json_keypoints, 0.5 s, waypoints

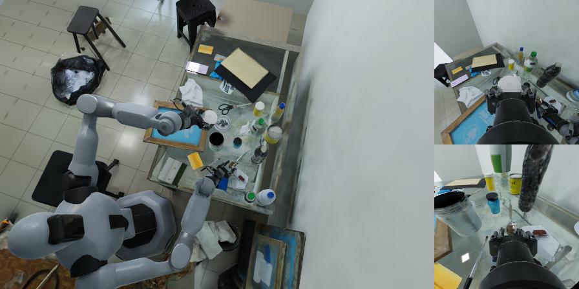R 724 157 13, 66 35 -67, 46 -89 -1, 46. L 651 373 314, 63 22 -74, 32 -95 0, 86. Camera 552 -99 1441, 8 28 -96, 96 -28 0
{"right": {"points": [645.1, 115.5, 93.3, 709.2, 186.6, 13.6, 739.6, 127.6, 13.1]}, "left": {"points": [575.1, 346.9, 403.6, 668.1, 322.6, 314.3, 634.1, 423.2, 314.7]}}

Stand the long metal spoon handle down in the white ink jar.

{"right": {"points": [652.0, 118.1, 91.6, 716.1, 188.9, 11.7, 746.3, 130.4, 11.4]}, "left": {"points": [575.0, 347.5, 403.2, 661.5, 342.4, 313.9, 640.6, 404.6, 314.2]}}
